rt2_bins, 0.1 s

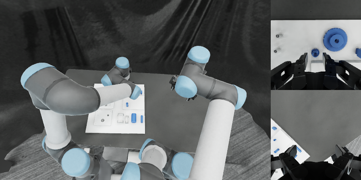R 332 -250 311, 1 1 -100, -66 -75 -1, 85. L 508 65 56, 0 0 -100, 2 -100 0, 34. Camera -114 -31 1032, 54 2 -84, 4 -100 0

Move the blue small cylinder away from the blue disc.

0 128 128 128 128 128 128 0 128 128 125 128 128 128 154
